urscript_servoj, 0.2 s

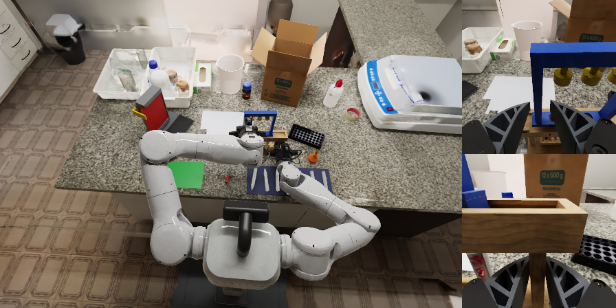R joints -45 -33 21 -111 71 3 -46, 569 -169 67, 96 10 -25, 11 -99 0, 14. L joints -28 -70 15 -109 -146 -10 82, 520 7 234, 84 9 -53, 10 -99 0, 35. Camera -166 30 1079, 54 3 -84, 8 -100 1
servoj([-0.7891, -0.5741, 0.3600, -1.9430, 1.2478, 0.0503, -0.8068]) # right
rq_move(215) # right
servoj([-0.4963, -1.2189, 0.2575, -1.8984, -2.5507, -0.1694, 1.4327]) # left
rq_move(154) # left

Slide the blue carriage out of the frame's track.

servoj([-0.7911, -0.5741, 0.3582, -1.9385, 1.2475, 0.0507, -0.8079]) # right
rq_move(255) # right
servoj([-0.4975, -1.2221, 0.2563, -1.8989, -2.5498, -0.1707, 1.4346]) # left
